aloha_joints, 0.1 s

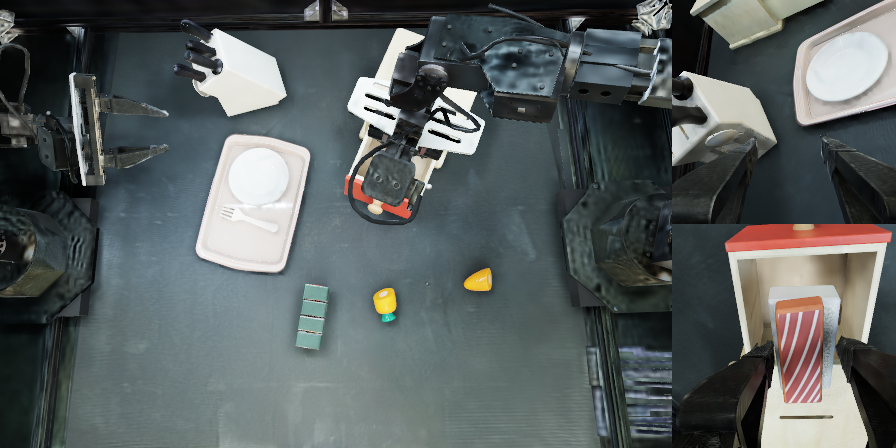R joints -20 6 9 0 74 -85, 128 -104 152, 0 -2 -100, 40 92 -1, 38. L joints 84 -1 72 86 -67 17, 177 251 98, 9 -93 -35, -82 13 -56, 41. Camera -98 -3 701, 21 -1 -98, -2 -100 1
[1.463, -0.012, 1.256, 1.501, -1.168, 0.300, 0.65, -0.352, 0.108, 0.165, -0.004, 1.287, -1.482, 0.60]

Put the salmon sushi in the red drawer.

[1.484, 0.215, 1.199, 1.331, -1.315, 0.133, 0.66, -0.355, 0.113, 0.150, -0.003, 1.288, -1.491, 0.33]
